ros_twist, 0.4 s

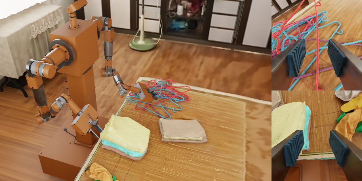R 294 -346 221, 57 11 -81, -6 -98 -17, 41. L 458 265 112, 55 61 -56, 63 -75 -21, 34. Camera 915 -1411 1350, -28 78 -56, 94 34 0

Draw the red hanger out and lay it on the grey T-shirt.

right_twist: {linear: {x: -0.001, y: -0.004, z: 0.001}, angular: {x: 0.00, y: 0.00, z: 0.00}}
right_gripper: {position: 0.042}
left_twist: {linear: {x: 0.005, y: 0.014, z: -0.010}, angular: {x: 0.03, y: -0.01, z: 0.04}}
left_gripper: {position: 0.033}
